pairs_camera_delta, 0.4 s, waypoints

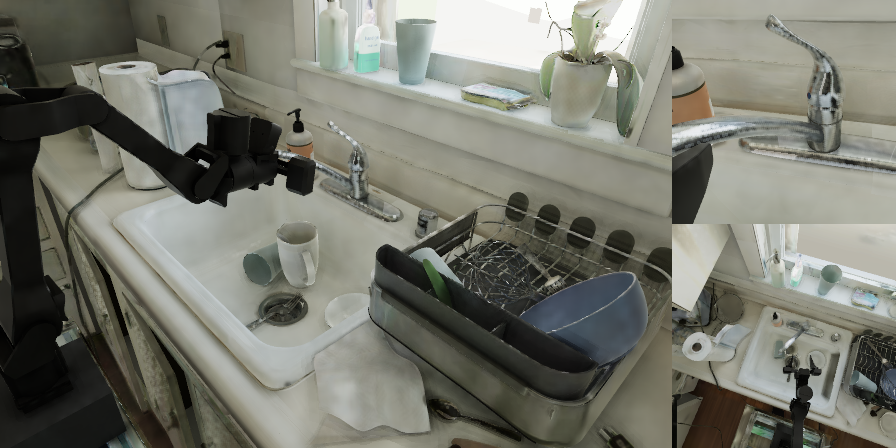R -84 -123 885, 52 -26 81, 84 31 -44, 86. Camera 533, 0 -85 -52

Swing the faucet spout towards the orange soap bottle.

position x=-13 y=+8 z=+19 rotation rx=+4.1 ry=-1.2 rz=-4.9
